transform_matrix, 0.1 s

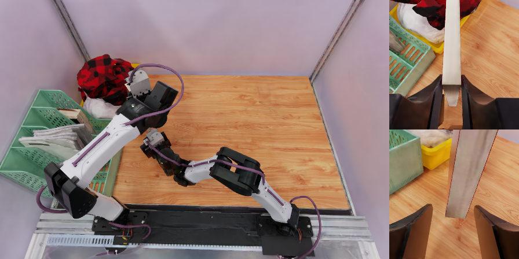R 317 214 88, 82 58 -4, 58 -81 13, 55. L 336 221 290, 76 51 -40, 55 -84 -2, 19. Camera -168 13 939, 53 2 -85, 3 -100 -1
right matrix: -0.043 0.575 0.817 0.317 0.126 -0.808 0.576 0.214 0.991 0.128 -0.037 0.088; gripper: 0.055
left matrix: 0.347 0.548 0.761 0.336 0.205 -0.836 0.509 0.221 0.915 -0.021 -0.402 0.290; gripper: 0.019

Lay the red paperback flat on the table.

right matrix: -0.069 0.569 0.819 0.321 0.060 -0.817 0.573 0.216 0.996 0.088 0.023 0.118; gripper: 0.056
left matrix: 0.316 0.564 0.763 0.336 0.193 -0.826 0.530 0.225 0.929 -0.020 -0.370 0.295; gripper: 0.000
